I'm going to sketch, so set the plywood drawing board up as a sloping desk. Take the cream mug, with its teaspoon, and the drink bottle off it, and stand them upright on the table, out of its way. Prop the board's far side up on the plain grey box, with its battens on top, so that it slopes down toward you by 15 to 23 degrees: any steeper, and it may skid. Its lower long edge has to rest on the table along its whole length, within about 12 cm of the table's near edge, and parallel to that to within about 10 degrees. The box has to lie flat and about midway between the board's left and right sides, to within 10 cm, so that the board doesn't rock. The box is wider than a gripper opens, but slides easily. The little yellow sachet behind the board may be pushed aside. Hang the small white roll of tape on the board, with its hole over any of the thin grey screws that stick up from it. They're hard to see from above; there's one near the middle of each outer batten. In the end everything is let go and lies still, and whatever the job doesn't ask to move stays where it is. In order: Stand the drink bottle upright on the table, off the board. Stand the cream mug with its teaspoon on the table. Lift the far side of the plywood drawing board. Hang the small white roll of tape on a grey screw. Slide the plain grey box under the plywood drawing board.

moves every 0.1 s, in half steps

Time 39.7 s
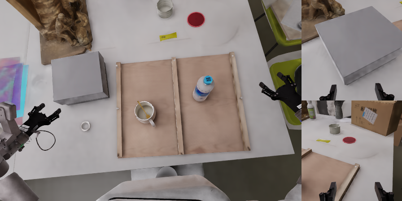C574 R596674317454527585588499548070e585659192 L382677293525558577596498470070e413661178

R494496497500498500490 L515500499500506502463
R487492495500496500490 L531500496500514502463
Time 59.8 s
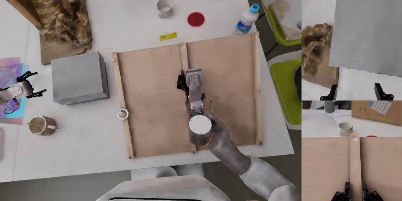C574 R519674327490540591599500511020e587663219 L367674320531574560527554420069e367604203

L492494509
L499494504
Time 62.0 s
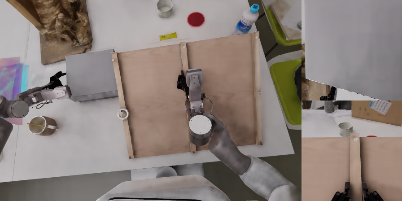C574 R519674327490540591599500511020e587663219 L387693327527575560513559420069e369614210

L600500530504516480500e515550525
L596500529503514482500e517552526
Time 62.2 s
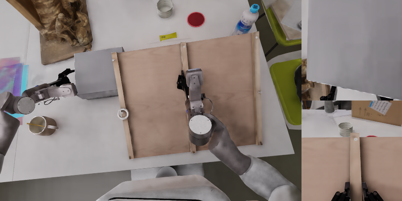C574 R519674327490540591599500511020e587663219 L399693330537572559512559420069e371619213

L597504527503514482500
L599504527501514482500
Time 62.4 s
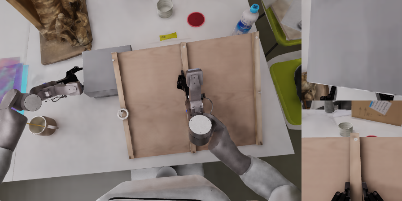C574 R519674327490540591599500511020e587663219 L406693332542570558512559420069e372623215

L598502529501514482500
L598500529503514482500
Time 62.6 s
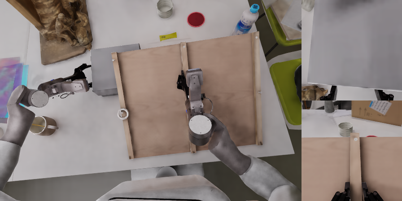C574 R519674327490540591599500511020e587663219 L417693336551566556512559420069e375628220

L599500527503514482500
L597502527501514482500
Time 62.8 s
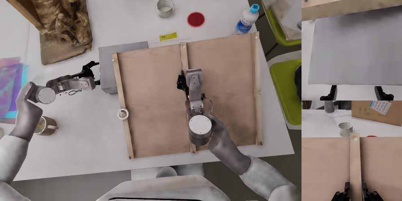C574 R519674327490540591599500511020e587663219 L427693339557562554511559420069e378631224

L597502527501514482500
L596502529501514482500e546548544
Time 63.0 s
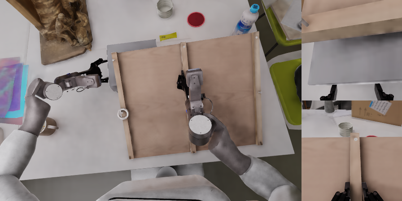C574 R519674327490540591599500511020e587663219 L434694341562559552511559420069e380634228

L599500527501514482500e552548545
L592500528502512480500
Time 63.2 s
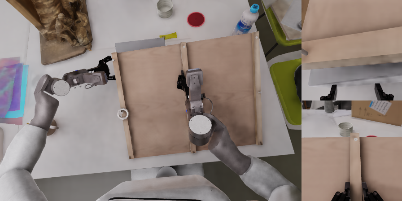C574 R519674327490540591599500511020e587663219 L443694344568555549510559420069e386639232

L585500525501512484500
L563500521502508488500
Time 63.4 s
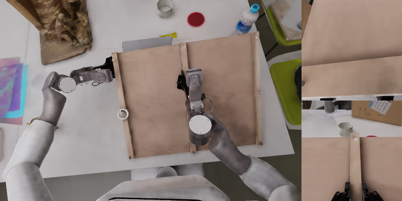C574 R519674327490540591599500511020e587663219 L453694347573550546511559420069e391642237

L548498514502506492500
L524502505
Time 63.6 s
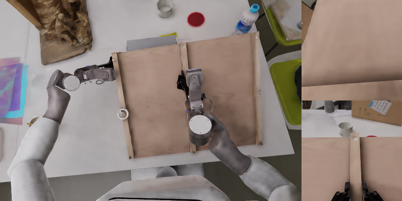C574 R519674327490540591599500511020e587663219 L456694348575548545511559420069e393643239

L510500500
hold
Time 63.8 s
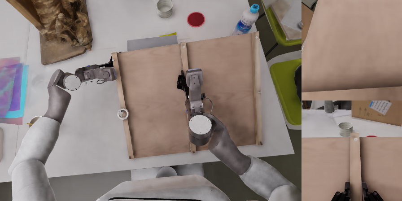C574 R519674327490540591599500511020e587663219 L457694348575548545511559420069e393643239

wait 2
L484500497
L464498495
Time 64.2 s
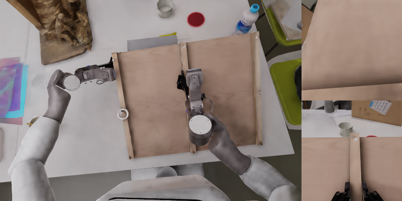C574 R519674327490540591599500511020e587663219 L456693347576547544510559420069e393643239

L420496492
L387494492
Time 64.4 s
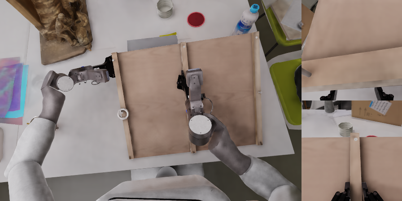C574 R519674327490540591599500511020e587663219 L451693346577547544510559420069e392642238

R488502498 L370482477498494500500
R478502498500502500490 L375468459494490497500
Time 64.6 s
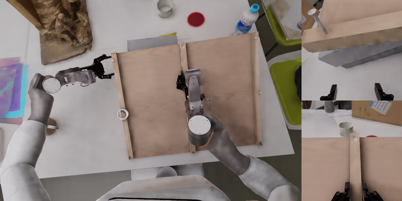C574 R518675327491540591599500510020e586663219 L436690343576547545512558419069e386638234

R460502496 L388456437493486495500
R448500496500502500490 L403448424493486495500e441464405
